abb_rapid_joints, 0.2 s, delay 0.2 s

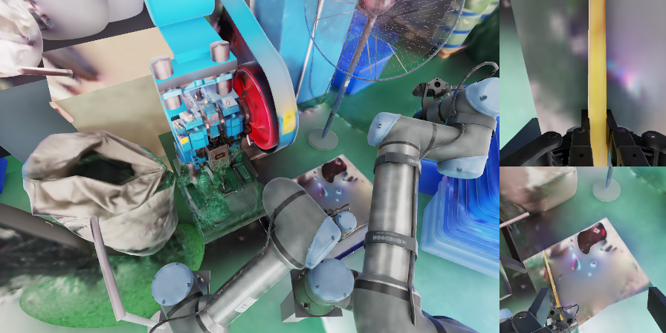R joints -110 -67 -106 -70 99 -18, 373 -463 485, 48 -1 -87, -2 -100 0, 87. L joints -147 -145 -99 -24 98 -75, 260 -350 -142, 13 5 -99, 31 -95 -1, 15. Camera -158 22 1089, 57 -3 -82, -3 -100 1
T_ROB_R: MoveAbsJ [-109.8,-66.7,-105.6,-69.8,99.2,-17.6], vmax, fine, tool0;
T_ROB_R: g_MoveTo 87.4;
T_ROB_L: MoveAbsJ [-146.9,-144.9,-99.1,-24.3,97.7,-75.4], vmax, fine, tool0;
T_ROB_L: g_MoveTo 14.9;

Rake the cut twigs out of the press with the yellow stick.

T_ROB_L: MoveAbsJ [-146.3,-136.5,-101.7,-30.0,97.7,-74.0], vmax, fine, tool0;
T_ROB_L: g_MoveTo 0.0;
